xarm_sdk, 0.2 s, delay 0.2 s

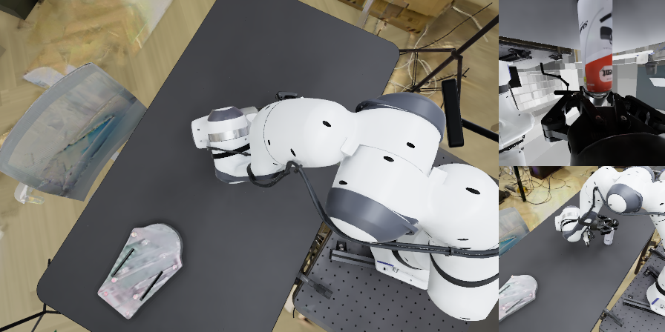R 414 -179 153, -65 -74 -18, 73 -67 11, 53. Camera 382 203 973, 11 -17 -98, -84 -55 0
arm.set_servo_cartesian([414.0, -178.9, 152.6, 148.6, 78.0, 16.6])
arm.set_gripper_position(514)

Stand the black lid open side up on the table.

arm.set_servo_cartesian([415.2, -178.9, 194.9, 147.9, 78.3, 15.8])
arm.set_gripper_position(125)
